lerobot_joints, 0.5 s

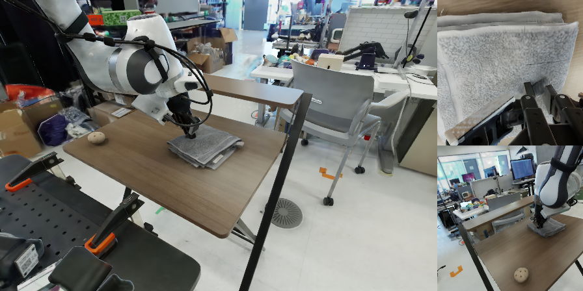R joints 5 51 -4 -107 -4 172 19, 673 14 32, 25 -4 -97, 21 98 1, 17. Camera 229 -383 393, 69 45 -57, 53 -85 -2
{"j1.pos": 5.2, "j2.pos": 51.1, "j3.pos": -4.4, "j4.pos": -106.8, "j5.pos": -3.9, "j6.pos": 172.3, "j7.pos": 19.0, "grip.pos": 19}

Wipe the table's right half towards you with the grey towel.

{"j1.pos": -8.5, "j2.pos": 60.3, "j3.pos": 4.0, "j4.pos": -85.4, "j5.pos": -7.0, "j6.pos": 159.8, "j7.pos": -0.4, "grip.pos": 0}
